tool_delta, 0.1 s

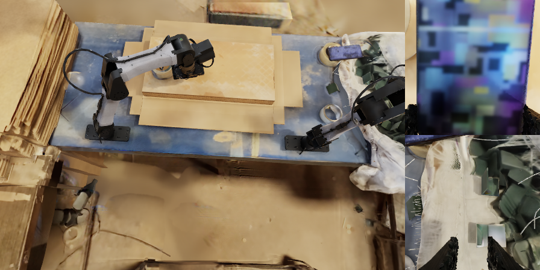R 800 826 473, 4 78 62, 100 1 -7, 26. L -49 859 537, -2 95 32, 99 -3 17, 80. Camera 996, 1 96 29, 100 -1 0

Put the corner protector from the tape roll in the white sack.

R497501502500499500501 L488554502489502529459
